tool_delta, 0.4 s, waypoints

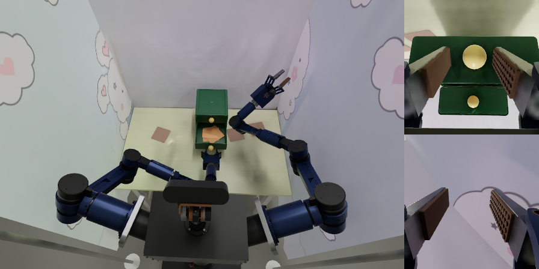R 386 806 826, 71 -57 42, 69 69 -23, 46. L 37 1154 604, 4 60 80, -100 0 4, 46. Camera 1282, -1 85 52, 100 1 0

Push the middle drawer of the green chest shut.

R499499498500499501499 L502502515499500499499
